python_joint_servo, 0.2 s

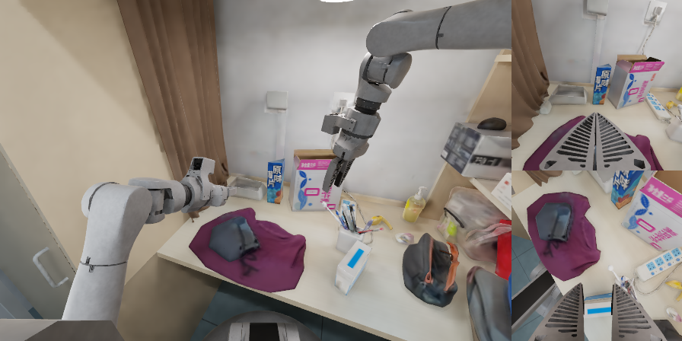R joints 35 -40 -115 -79 94 -79 21, 314 -215 308, 11 13 -99, 60 -80 -4, 51. L joints 79 10 -1 -137 -17 79 -13, 359 101 260, 79 -41 -46, -40 -91 12, 0. Base. Camera -239 24 647, 89 0 -46, 0 -100 0
right.servo_j([0.619, -0.702, -2.015, -1.371, 1.640, -1.385, 0.374])
right.gripper.move(0.051)
left.servo_j([1.377, 0.170, -0.010, -2.386, -0.299, 1.385, -0.229])
left.gripper.move(0.000)
base.move(0.000, 0.000, 0.000)

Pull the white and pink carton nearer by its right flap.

base.move(0.009, 0.003, 0.009)
